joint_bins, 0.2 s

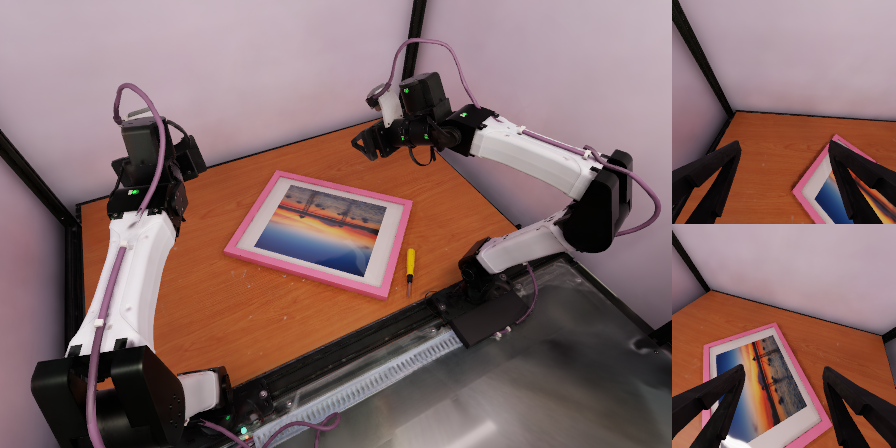R joints 20 62 59 -27 2 0, 335 -188 290, 82 27 -51, 32 -95 2, 76. L joints -17 68 66 -20 -16 -9, 382 238 346, 94 1 -34, 3 -100 6, 87. Camera -250 178 782, 59 -29 -76, -44 -90 0

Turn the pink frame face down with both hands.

139 132 126 130 136 132 199 128 128 128 128 128 128 255
